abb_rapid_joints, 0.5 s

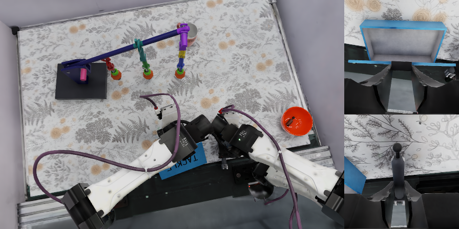R joints 43 71 38 -56 -1 52, 90 -179 38, 0 1 -100, -14 -99 -1, 15. L joints -66 106 95 -78 -8 -76, 133 -9 128, 13 5 -99, 19 -98 -3, 30. Camera 116 9 883, 18 -3 -98, -18 -98 0
T_ROB_R: MoveAbsJ [43.2,70.7,37.6,-56.3,-1.2,51.8], vmax, fine, tool0;
T_ROB_R: g_MoveTo 14.7;
T_ROB_L: MoveAbsJ [-65.7,106.5,94.5,-77.6,-7.7,-76.2], vmax, fine, tool0;
T_ROB_L: g_MoveTo 30.2;

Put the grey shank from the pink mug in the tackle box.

T_ROB_R: g_MoveTo 0.0;
T_ROB_L: MoveAbsJ [-82.1,103.4,97.7,-84.8,-13.1,-95.3], vmax, fine, tool0;
T_ROB_L: g_MoveTo 27.2;
